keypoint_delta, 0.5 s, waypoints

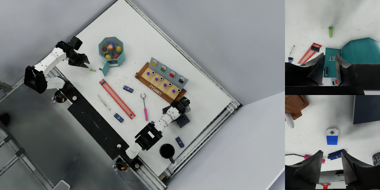R 155 1434 179, -2 100 -1, 40 0 -92, 44. L -372 1384 515, 13 99 -4, 22 1 98, 27. Camera 1487, 0 98 22, 100 0 0

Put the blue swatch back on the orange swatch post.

R501539500502499509507500501 L500500500499500496501500505
